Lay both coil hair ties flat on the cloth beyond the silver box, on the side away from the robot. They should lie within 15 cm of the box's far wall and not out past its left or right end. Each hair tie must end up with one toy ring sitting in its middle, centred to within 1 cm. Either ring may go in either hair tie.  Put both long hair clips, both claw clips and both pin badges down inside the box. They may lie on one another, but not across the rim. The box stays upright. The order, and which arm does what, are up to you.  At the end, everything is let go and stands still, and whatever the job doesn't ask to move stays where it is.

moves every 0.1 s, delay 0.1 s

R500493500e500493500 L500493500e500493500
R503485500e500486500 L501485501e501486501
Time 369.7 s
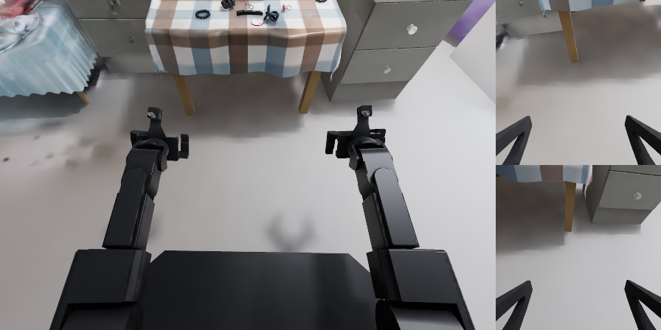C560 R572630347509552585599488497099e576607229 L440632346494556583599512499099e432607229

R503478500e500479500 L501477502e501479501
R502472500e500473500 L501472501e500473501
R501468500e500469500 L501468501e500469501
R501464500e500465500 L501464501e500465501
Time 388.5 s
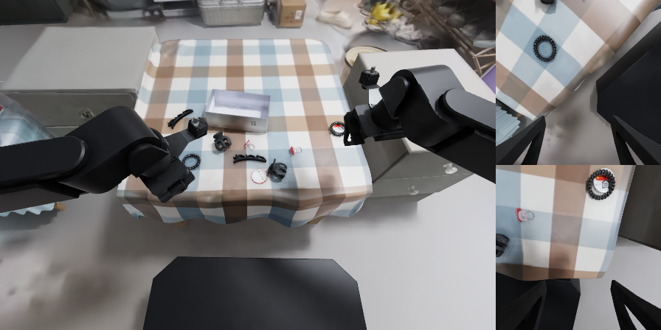C560 R563601326499599517598498518068e625554274 L462601301500598518567514427069e386550275

B521501500
B521501500
B521501500
B521501500
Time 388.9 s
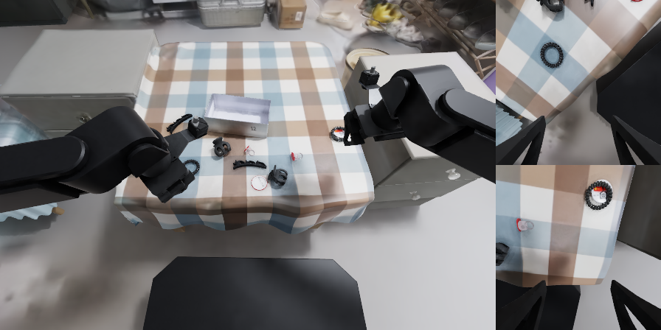C560 R568601327499599517598498517068e629553274 L466600303500598518567514427069e391550277

B520501500
B520501500
B520501500
B520501500
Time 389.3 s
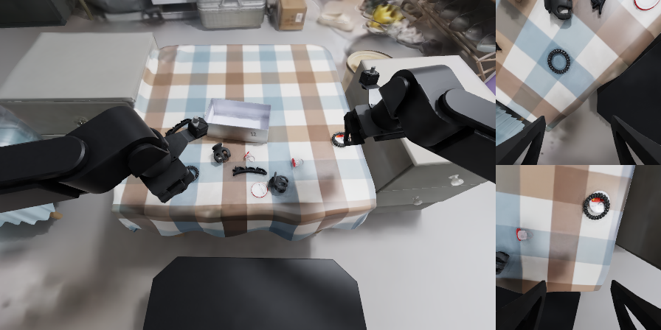C561 R569600323500599517599498517068e630553271 L467600300500598518566514426069e392549275

B520501500
B520501500
B520501500
B521501500
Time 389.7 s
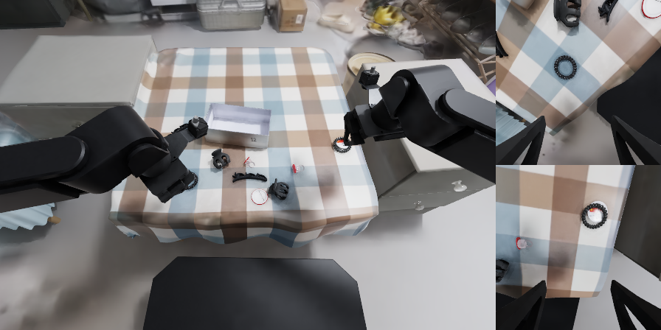C560 R565604324499599517599498517068e626557271 L463603300500598518567514427069e387553274

B521501500
B521501500
B521501500
B520501500
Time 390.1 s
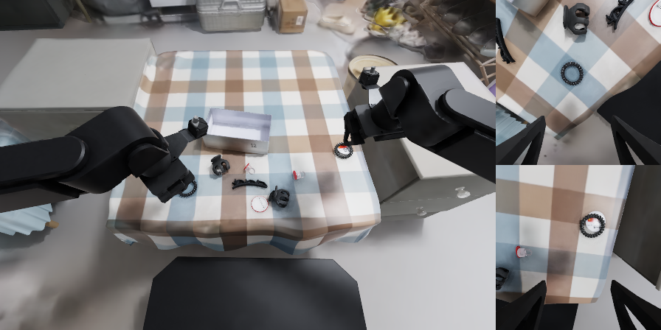C560 R564604323500599517599498517068e625557270 L462604300500598518566514426069e386553274

B520501501
B520501500
B520501500
B520501500
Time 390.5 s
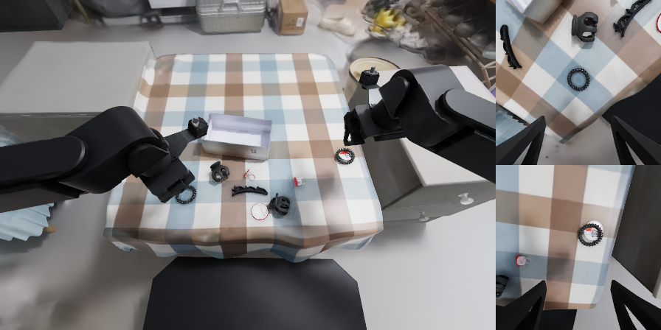C560 R564599323499599517598498517068e625552270 L462599299500598518567514427069e386549273

B520501500
B520501500
B521502500
B521502500
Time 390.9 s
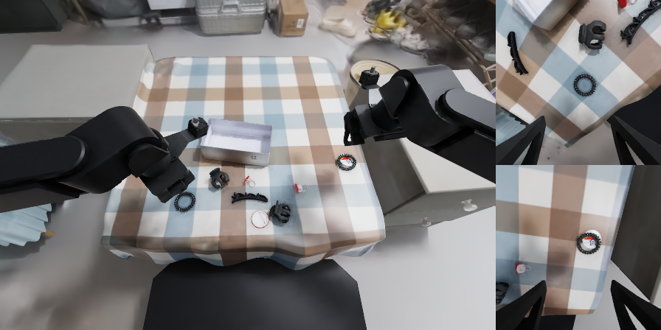C561 R561605327499599517598498517068e622558274 L460605302500598518567514427069e384554276

B521502500
B521501500
B520501500
B520501500
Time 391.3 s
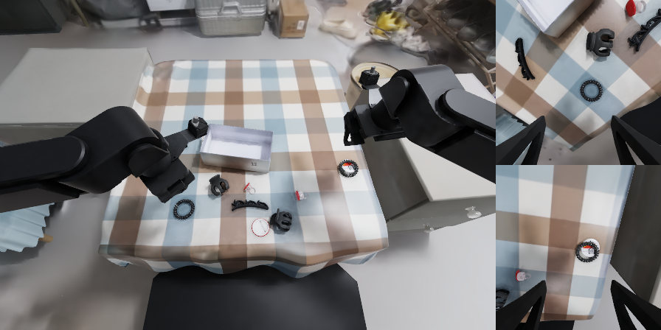C560 R564599327499599517598498517068e625552274 L463599302500598518567514427069e387548277

B520501500
B520501500
B515501500
B511501500
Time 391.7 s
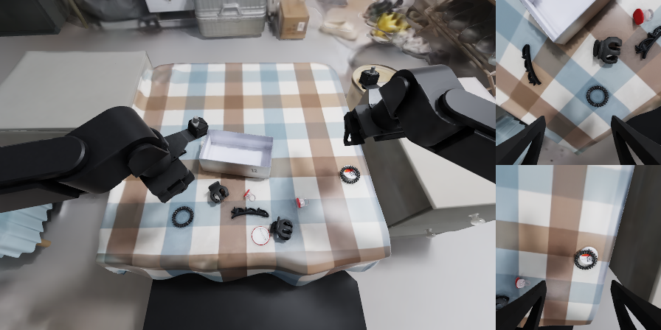C561 R562605323499599517598498517068e623558270 L460605298500598518567514427069e385554272

B506501500
hold
hold
hold
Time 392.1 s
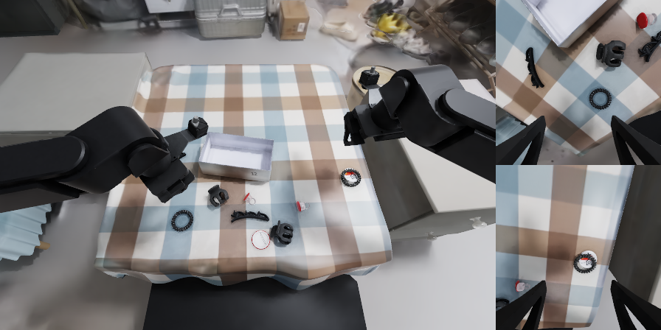C561 R567604326500599517599498516068e627558273 L465604303500598518566514426069e389554277

R503510496498507500500 L499508495497500500500
R506520493495515501500 L498517489495501500500
R508526487493516501500 L495525476492501500500
R510524486493517501500e500500500 L492528468490500501500e496495497
R505514491496510501500e501491505 L492518476493500502500e497487504
